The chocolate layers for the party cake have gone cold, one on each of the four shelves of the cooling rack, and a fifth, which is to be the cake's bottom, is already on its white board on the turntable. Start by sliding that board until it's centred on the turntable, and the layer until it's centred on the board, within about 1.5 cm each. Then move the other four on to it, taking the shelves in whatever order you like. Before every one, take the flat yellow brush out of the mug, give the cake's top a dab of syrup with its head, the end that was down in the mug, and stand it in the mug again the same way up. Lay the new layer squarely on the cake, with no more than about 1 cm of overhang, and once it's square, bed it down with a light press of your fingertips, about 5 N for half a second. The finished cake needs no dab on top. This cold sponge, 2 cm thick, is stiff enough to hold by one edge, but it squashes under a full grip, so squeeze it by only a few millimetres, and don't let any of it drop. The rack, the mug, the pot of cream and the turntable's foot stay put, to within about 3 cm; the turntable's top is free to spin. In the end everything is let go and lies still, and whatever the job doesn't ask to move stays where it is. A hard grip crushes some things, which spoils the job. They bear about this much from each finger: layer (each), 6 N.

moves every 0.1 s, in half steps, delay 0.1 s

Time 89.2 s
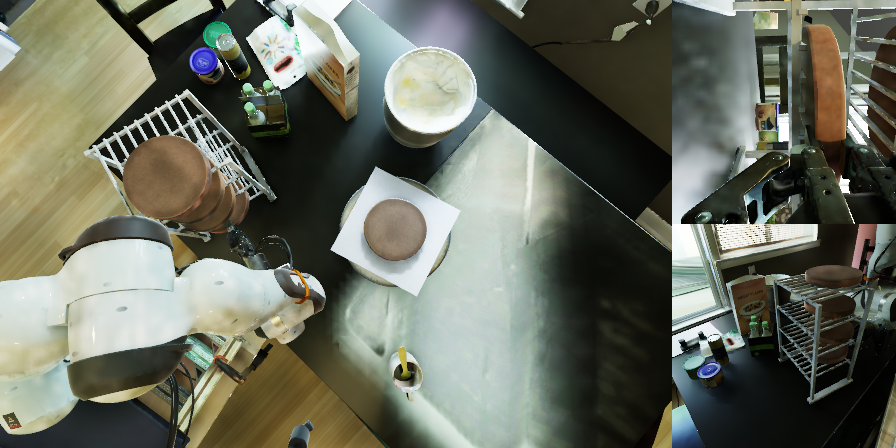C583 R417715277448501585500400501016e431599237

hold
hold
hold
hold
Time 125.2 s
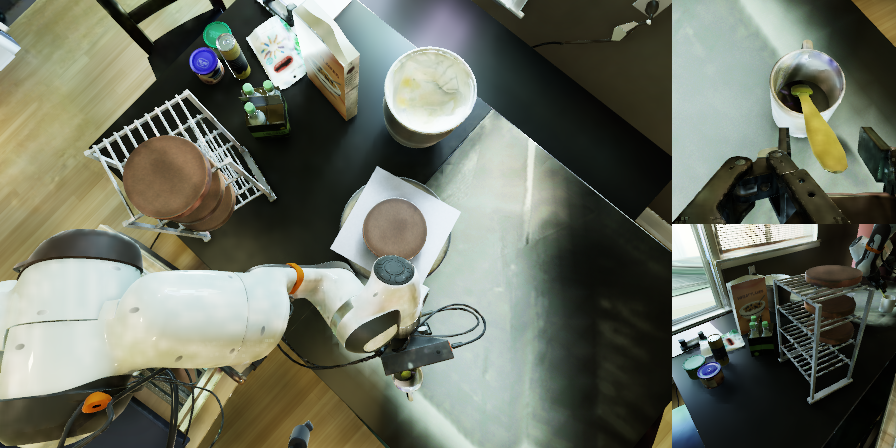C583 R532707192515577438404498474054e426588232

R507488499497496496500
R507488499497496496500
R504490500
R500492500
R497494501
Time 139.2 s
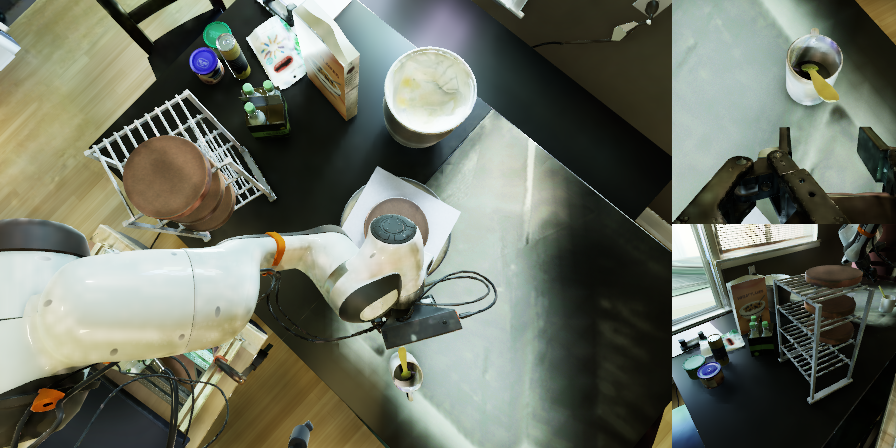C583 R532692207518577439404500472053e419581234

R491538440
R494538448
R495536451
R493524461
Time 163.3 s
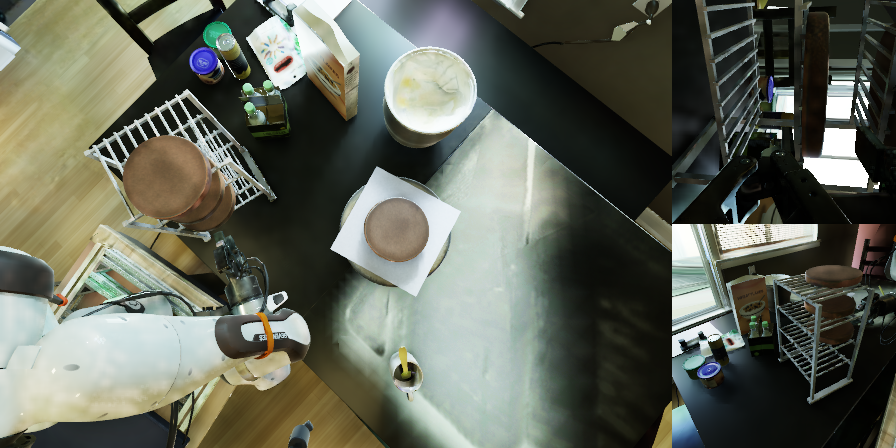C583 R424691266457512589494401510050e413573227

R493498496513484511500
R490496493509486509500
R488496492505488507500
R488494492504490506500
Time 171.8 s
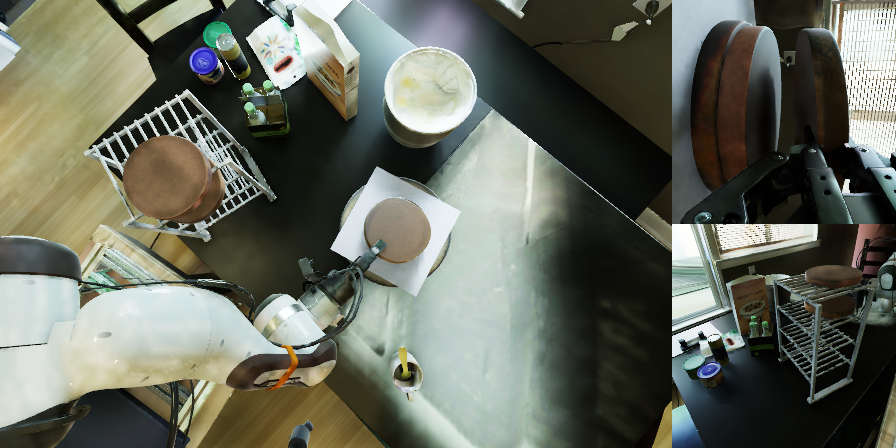C583 R520691260571514569508401511017e417578229

R515520514
R514520513
R510516507
R506510501
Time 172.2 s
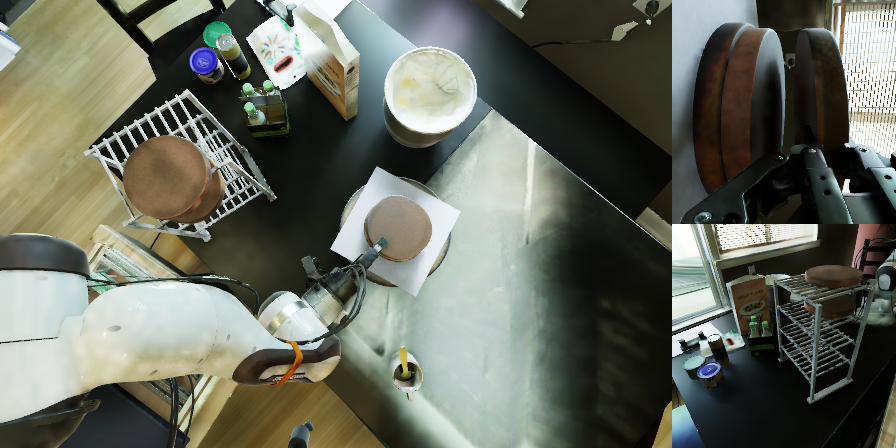C583 R522693262570514570510401510017e419579230

R502502496
R498496495
R497492496
R496492498
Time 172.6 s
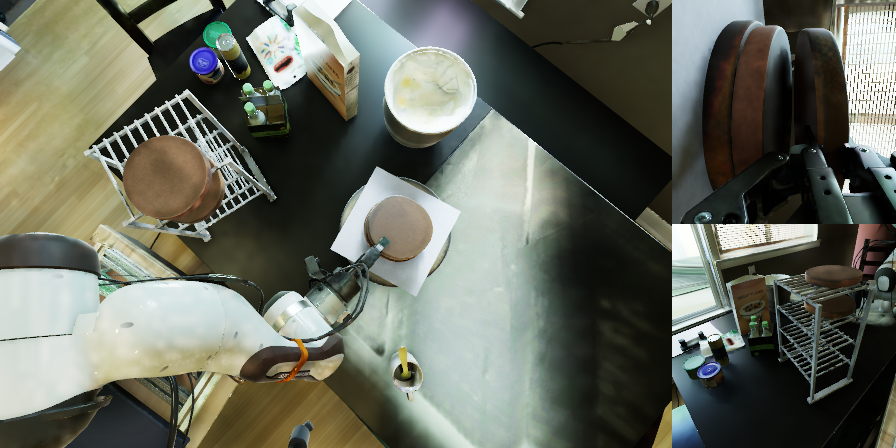C583 R522695262570515570510401510017e420580230

R495492502
R495492502
R495492502
R496492500
R496492500
R496492500
R496494500
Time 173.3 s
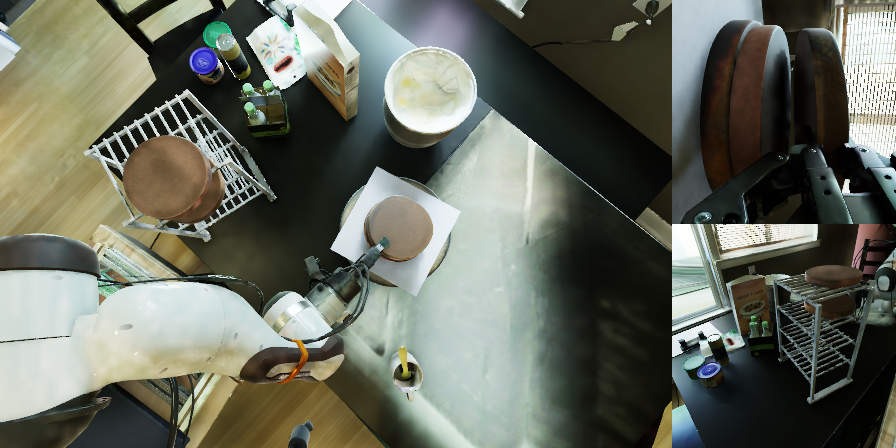C583 R522694262569514571510401510017e420580229

R494498499
R494500499
R496500498
hold
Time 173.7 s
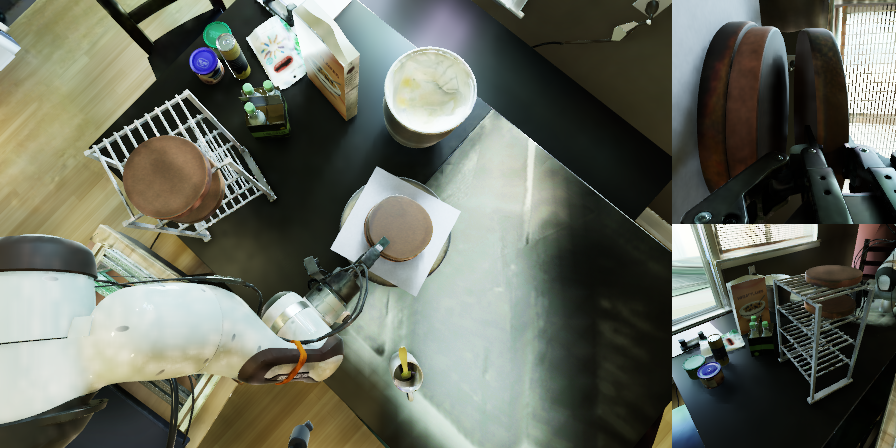C583 R522694262569514570510401510017e419580229

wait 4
R499500502
R498500504
R498500504501500498511
R498500504501500498511
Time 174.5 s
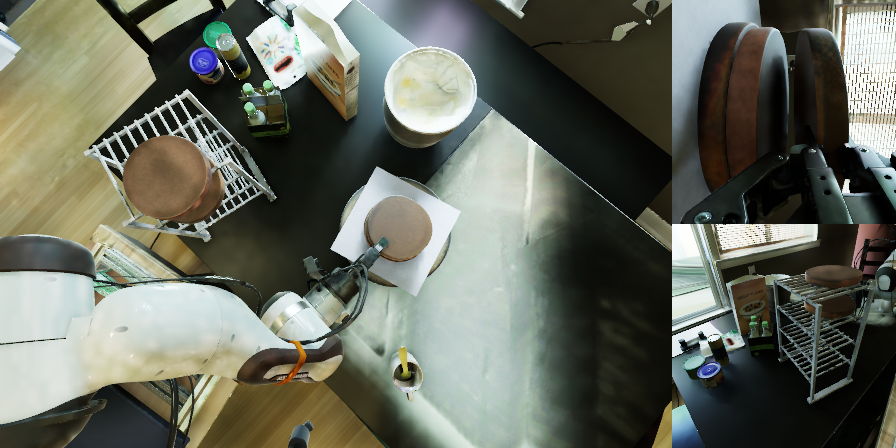C583 R522694262569514571510401510019e419580229

R498502504500500500508
hold
hold
hold
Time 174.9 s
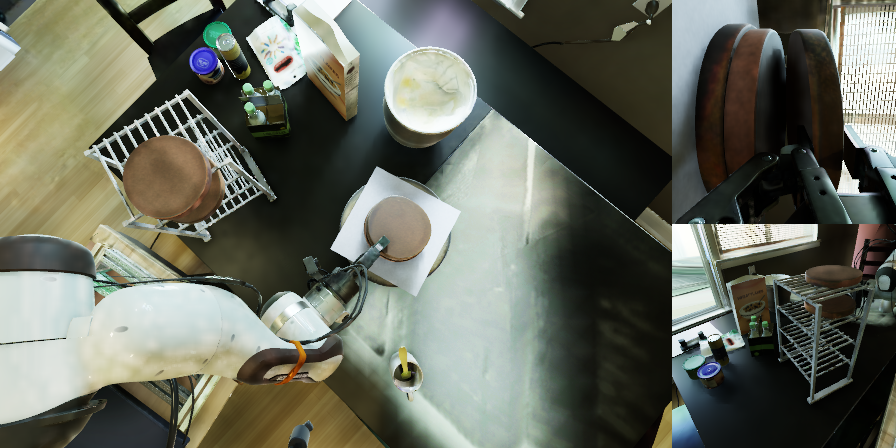C583 R521694262569514571510401509027e419579229

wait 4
R502506501489502508506
R504510502480502517506
R506512505472500526510
R509506509470500530505
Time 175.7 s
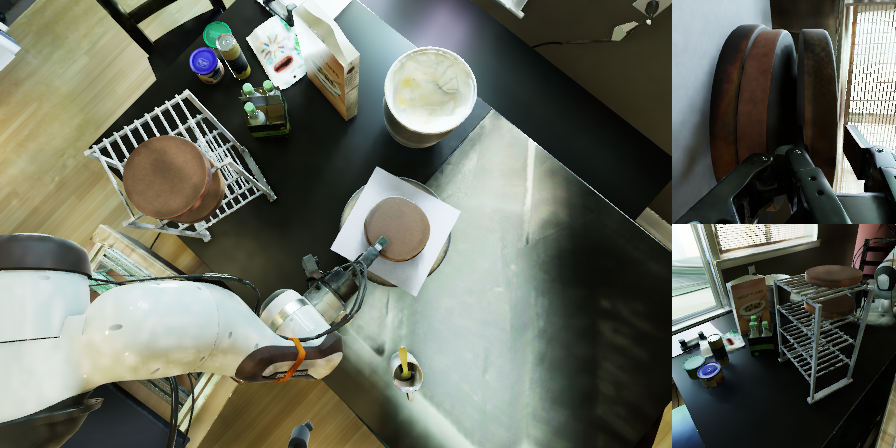C583 R521696262569523569516403517035e417578230

R513502506468500533510
R514502503468500533505
R501502485477500524500
R488502470488502514500
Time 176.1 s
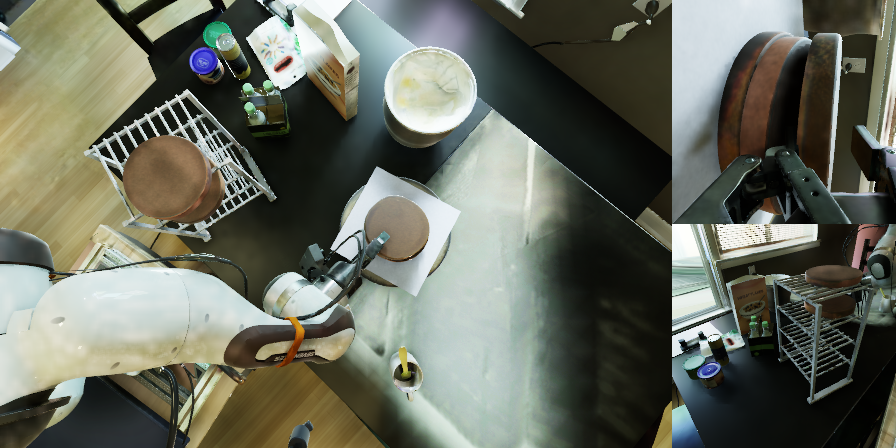C583 R521696264563543564529410532044e412574231

R474506454494502508500
R463508444497504505500
R457498443496502509500
R454484449492500512500
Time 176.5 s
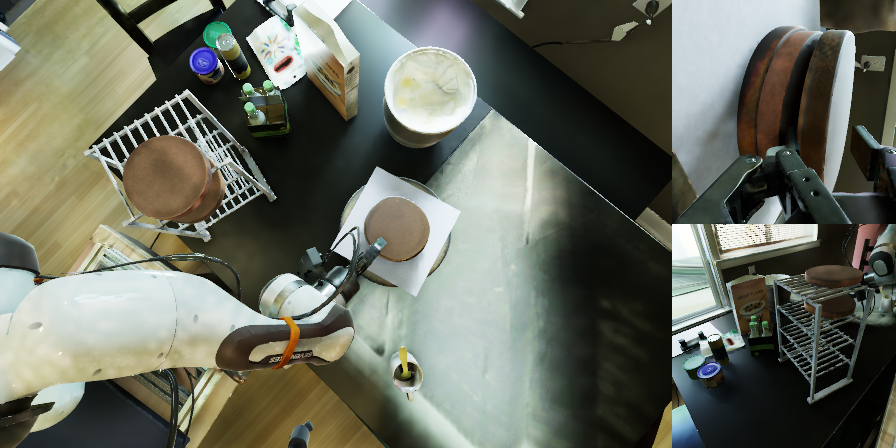C583 R517698258562547562533412534044e409571230

R467462464481500520500
R481446475475502528500
R496438494468502533500
R509440509467504535500
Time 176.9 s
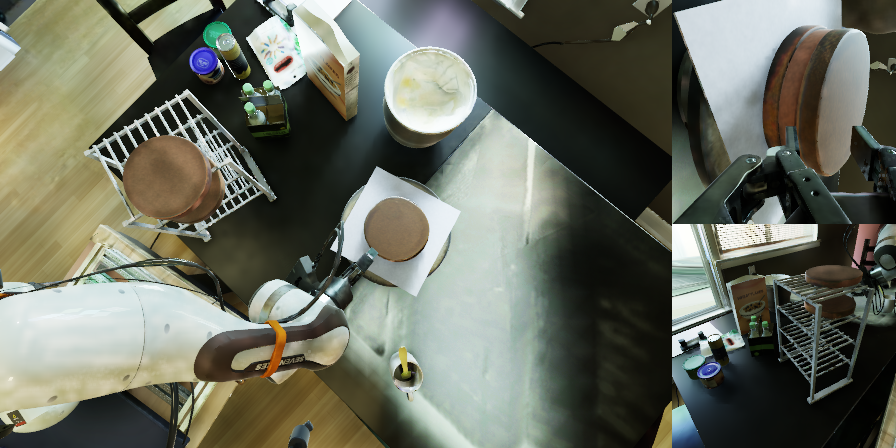C583 R512694253555561557542421545044e404567227

R523454520465504536500
R534472526463506535500
R544490528463508535500
R549502531461508534500
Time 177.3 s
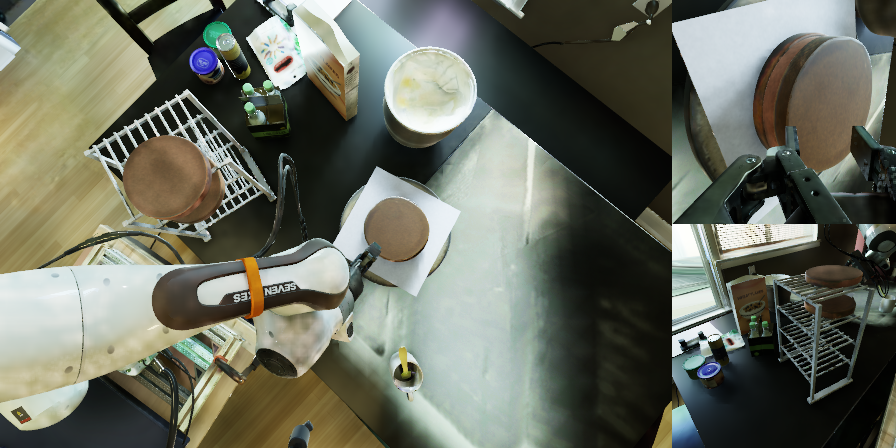C583 R514686257541579545554439558044e399564228

R557510530461508534500
R561518525459510533500
R563522526460508536500
R566522525457508537500
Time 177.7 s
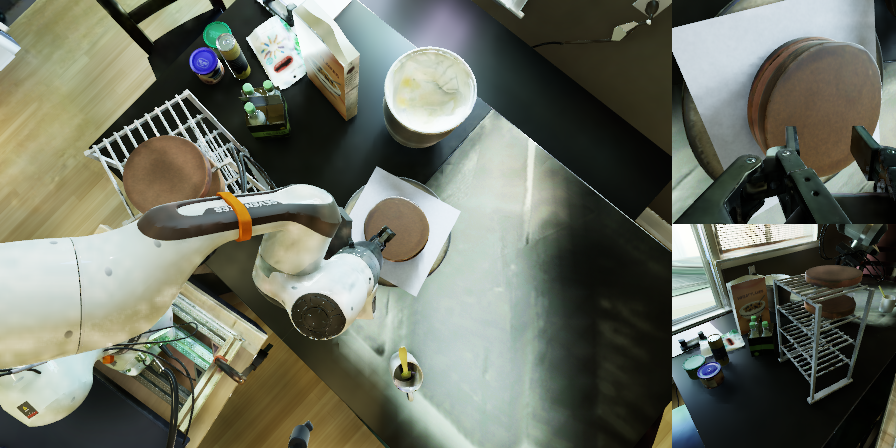C583 R518684263527592529562460567044e401567235

R568522524457508537500
R570522525455506538500
R565538523457506533500
R558552517461506525500
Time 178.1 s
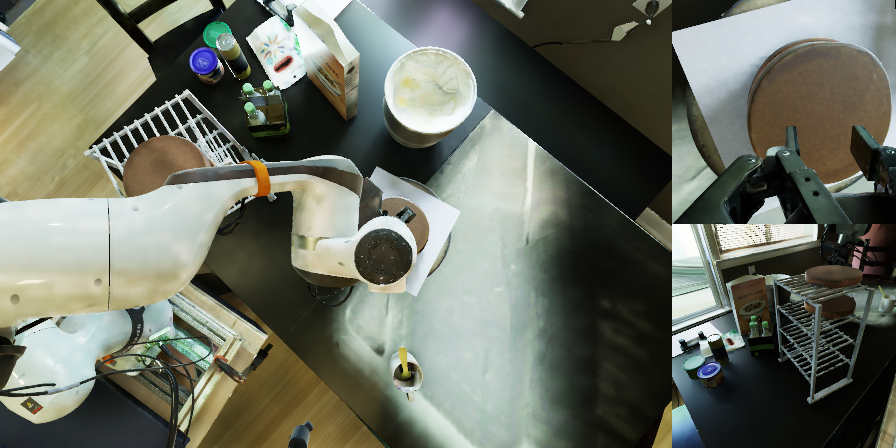C583 R524684267510599513568484572044e407576243

R550560511468504520500
R538552503476504513500
R531546495482504509500
R524536492487504505500
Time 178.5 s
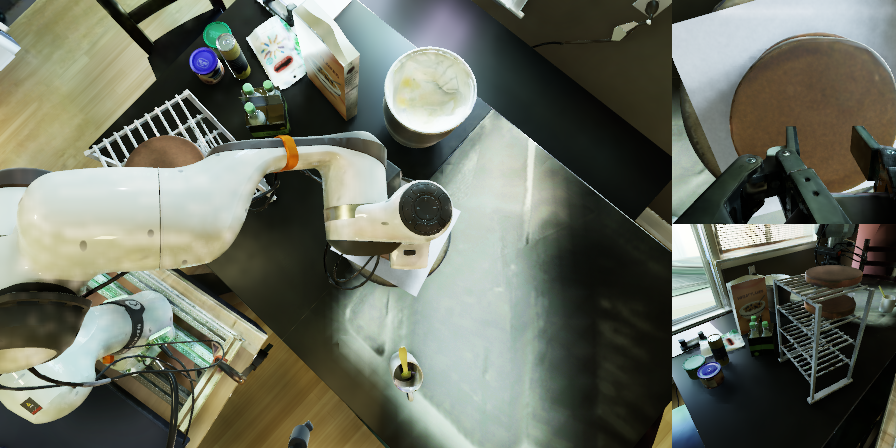C583 R528691270503600503569496572044e413585250

R516530490491504505500
R512528493491504505500
R510530494494504504500
R508532497494504504500
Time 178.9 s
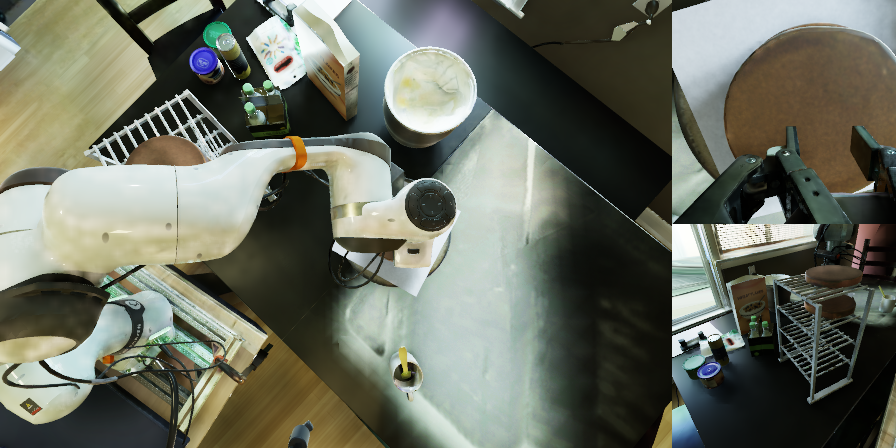C583 R529693269503600502569497572044e415588251

R509532500494504504500
R509528500495502502500
R510522503
R512518503
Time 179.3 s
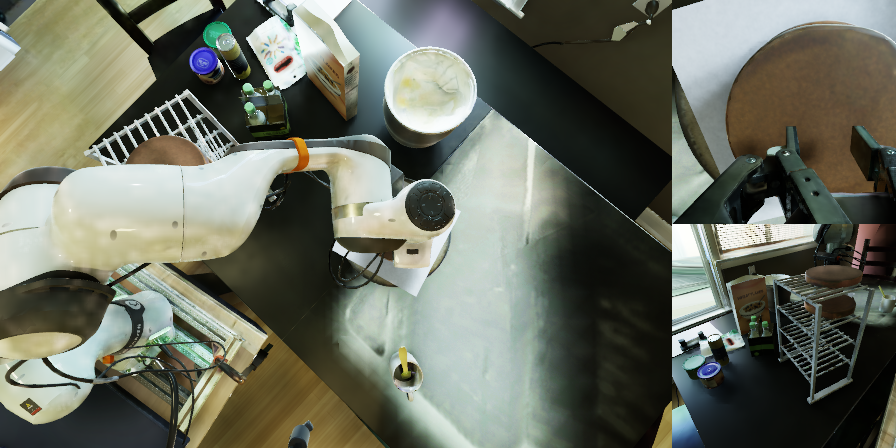C583 R529696268502600501569498572044e416589251

R512514503
R512514503
R510514503
R508512502
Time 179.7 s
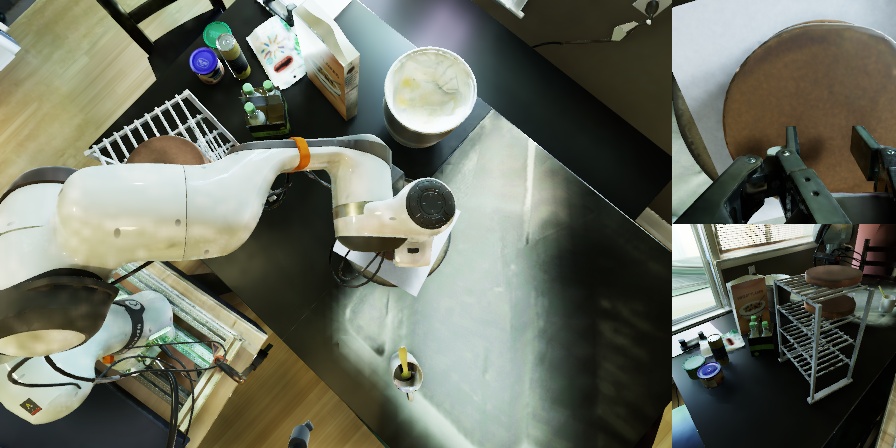C583 R529696269502600500569499572044e416590252

R504508500
hold
R498496499
R496494500
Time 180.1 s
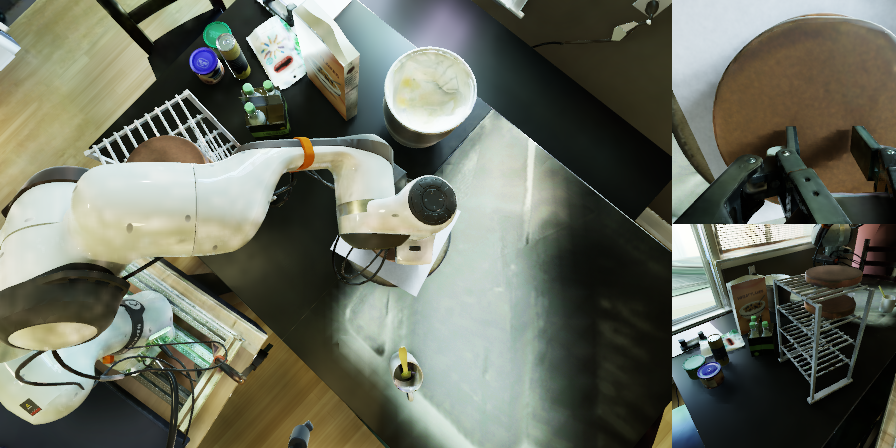C583 R531698269502600499570500572044e418592252

R496494500
R494496499
R494498499
R494498499
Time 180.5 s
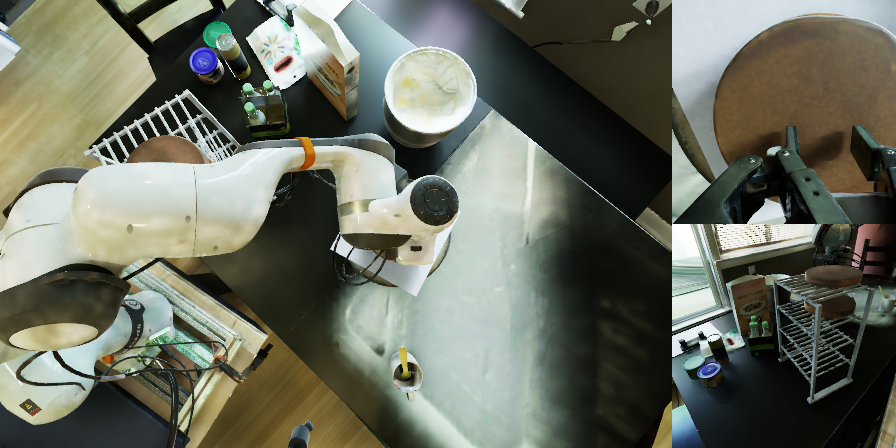C583 R531698269502600499570500572044e418592252

R496498500
R496498500
R496496500
R496496500
R496496500
R496496500
R496498500
R496500500
R496500498
R496502498
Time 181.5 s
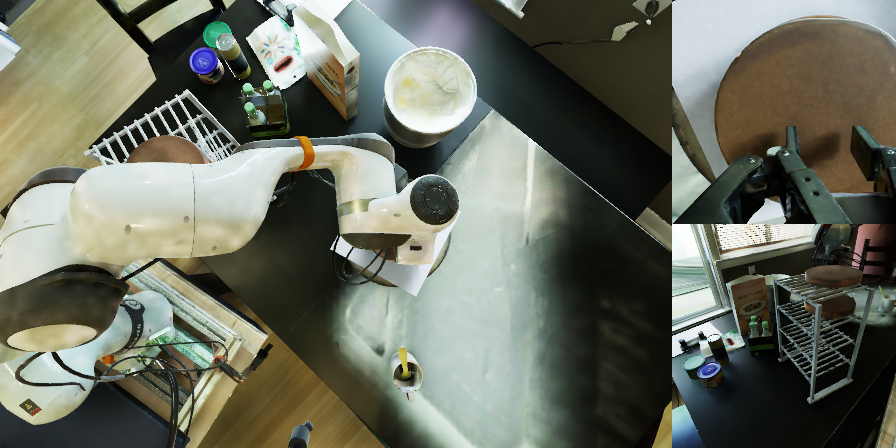C583 R530697269501600499570500572044e417591252

hold
hold
hold
hold
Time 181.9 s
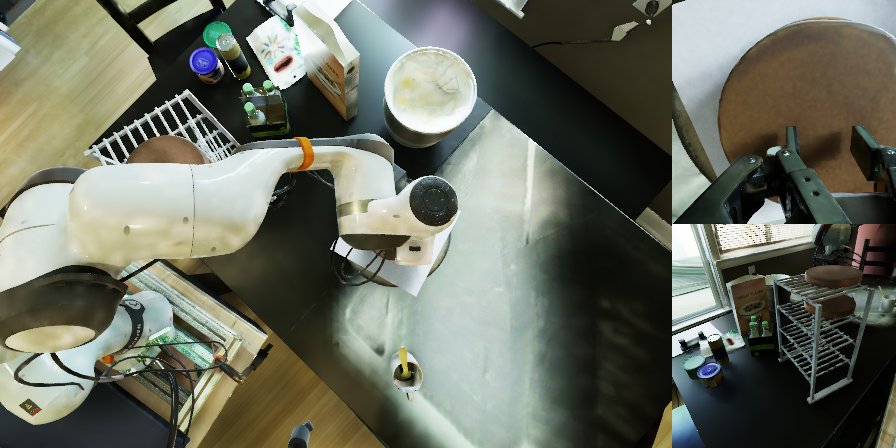C583 R530698269501600499570500572044e417591252

hold
R502506501
R502512501
R502518501
R504522500
R507520499
R512516499
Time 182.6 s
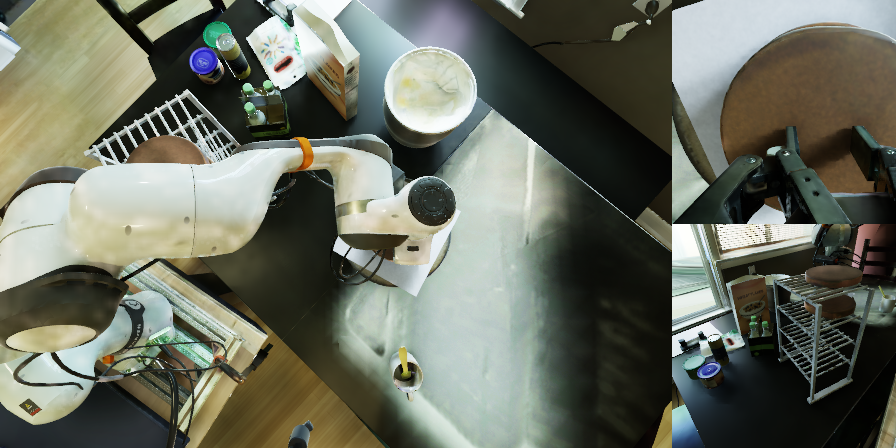C583 R528699269500600499570501572044e417591252

R512514497
R514512498
R514512498
R514512498
R512512499
R510510498
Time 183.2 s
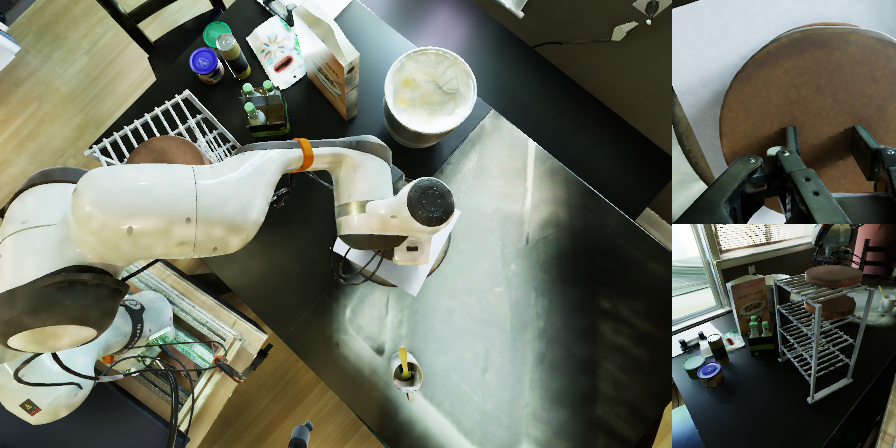C583 R529699269501600499570500572044e417591252

R509510500
R507508499
R507506499
R507506499
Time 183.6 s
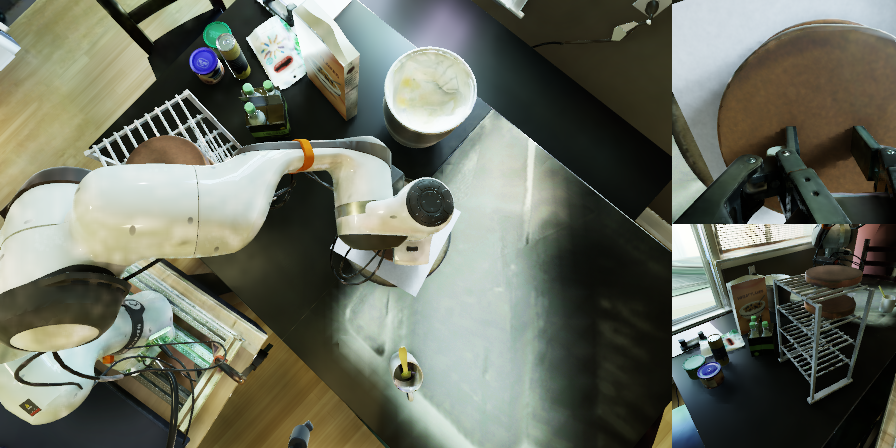C583 R529700269501600499570500572044e418592252

R506504501
R504504500
R504502500
R504502500
R504504500
R504504500
R504504500
R504504500
R504504500
R504502500
R504502502
R504502502
R504502502
R504502502
R504494502
R502484501
R502474501
R502464501
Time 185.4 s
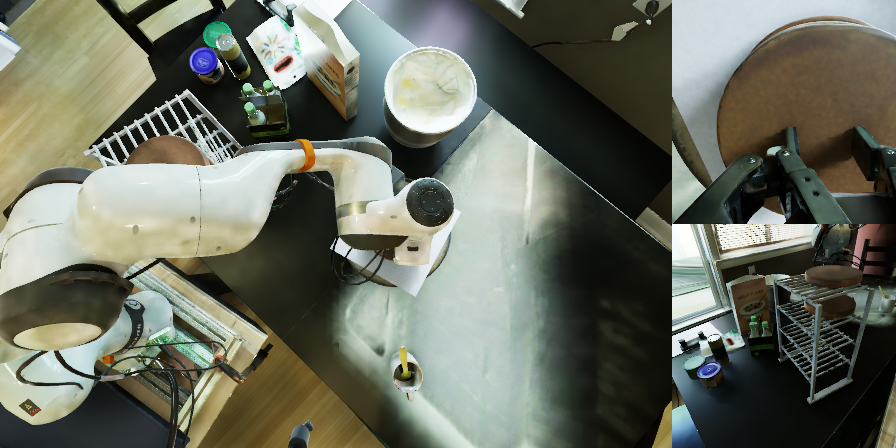C583 R530700269502600499570500572044e418592252

R499434502
R496406500
R488390488497486510500
R479382474493474514500
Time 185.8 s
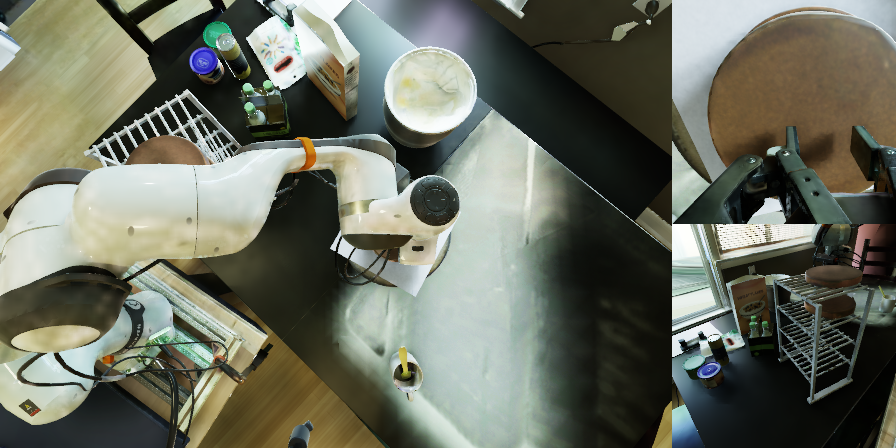C583 R533694269503600499569498572044e418591251

R474404463490460520500
R475430455489454522500
R475456450489450522500
R478474454489446522500
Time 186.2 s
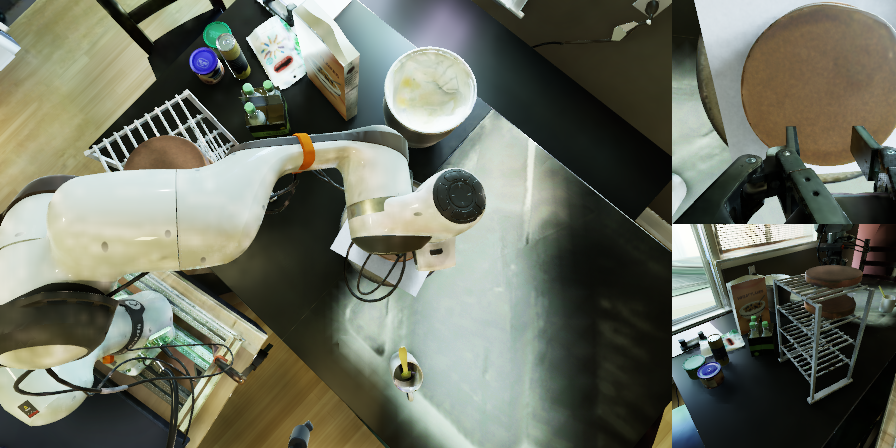C583 R532684263497600494553506584044e419589248

R479482456489446522500
R483484458489444523500
R485486457487444522500
R488484456487444522500
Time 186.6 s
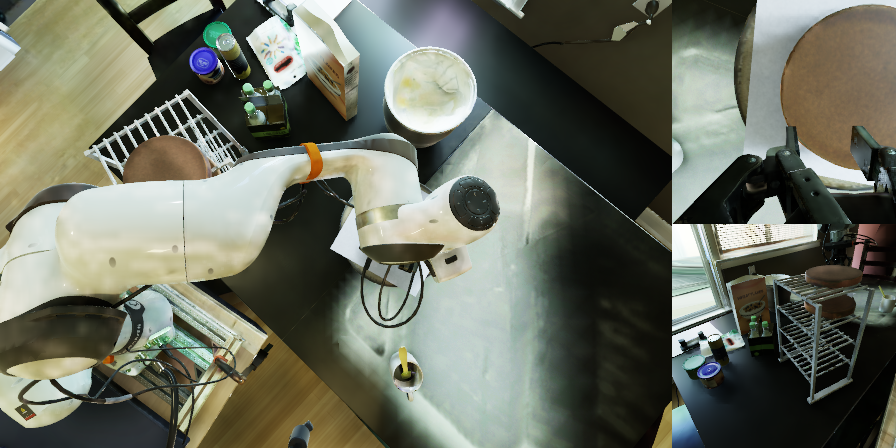C583 R531685257490599488529514595044e421591246

R488484456488446521500
R488482456488446521500
R488482456488446521500
R488480456487446522500
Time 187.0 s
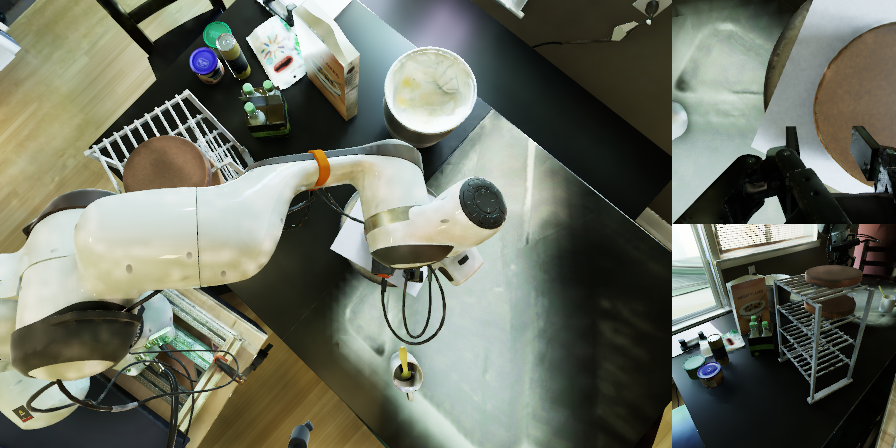C583 R530686250487597480501521598044e424593245

R488480456487446522505
R489480454487446522505
R489480454488446521500
R489480454488446521500
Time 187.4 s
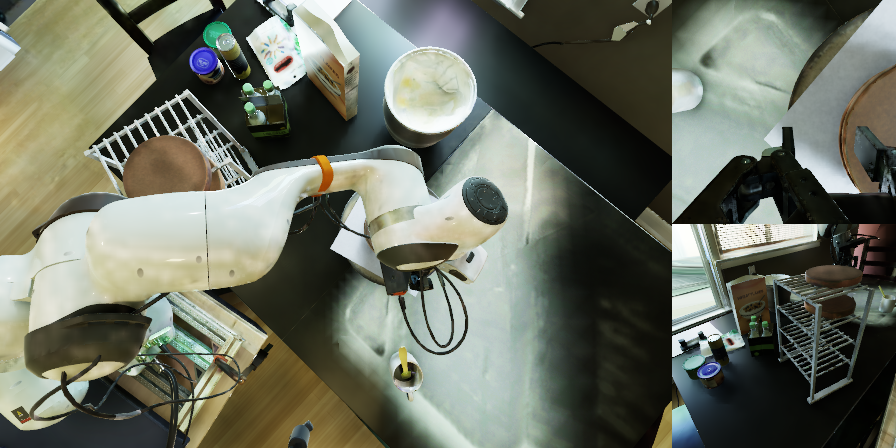C583 R530687244485594471474525593049e425595244

R488478456488446521500
R486478455487446522500
R484480455487446522500
R483482454488446521500
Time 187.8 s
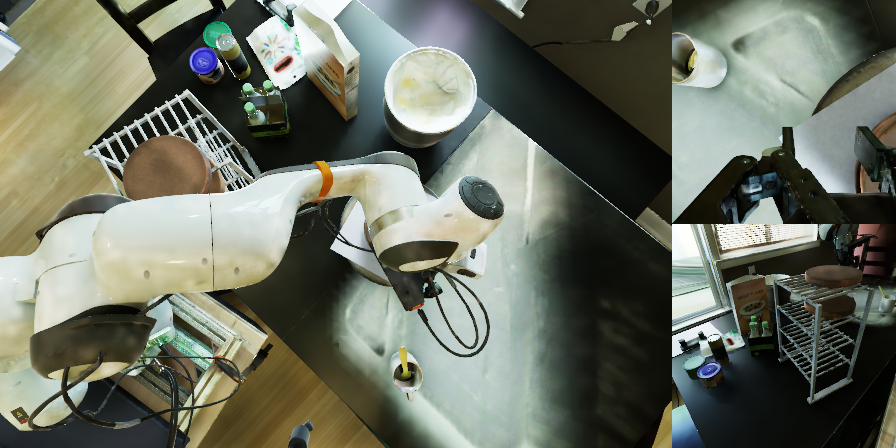C583 R531687237486591461448526581049e425595244

R483482454488446521500
R483482454489446519500
R482480455490446520500
R479476456490446520500
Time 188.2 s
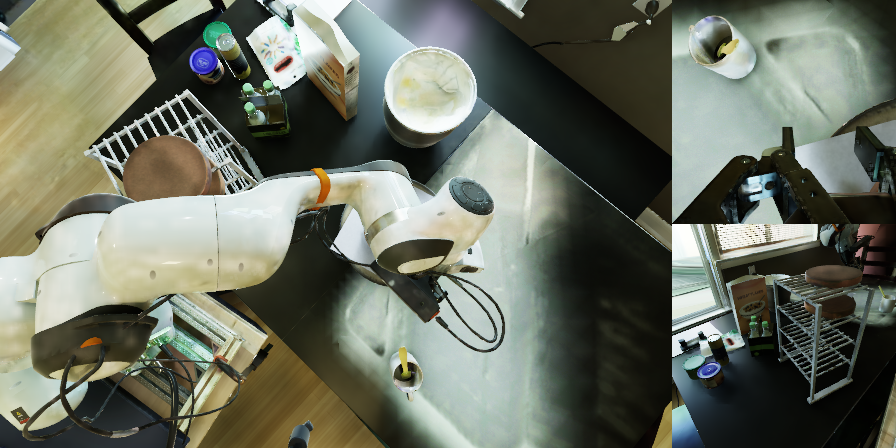C583 R532688230489587452427526563049e425595244

R475474459490446520500
R473472460493446519500
R471472459493446519500
R468470460493446519500
